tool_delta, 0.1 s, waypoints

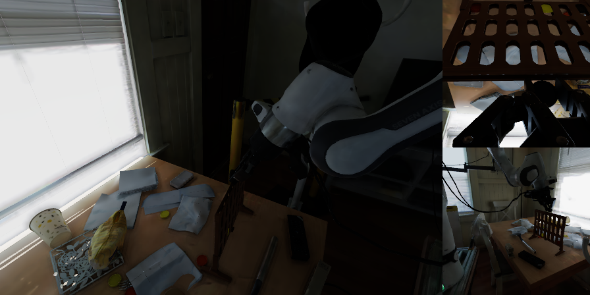R 51 375 459, -45 88 17, -35 1 -94, 31. Camera 642, 1 53 85, 100 -3 0

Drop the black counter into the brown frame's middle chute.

R504500492500500501469
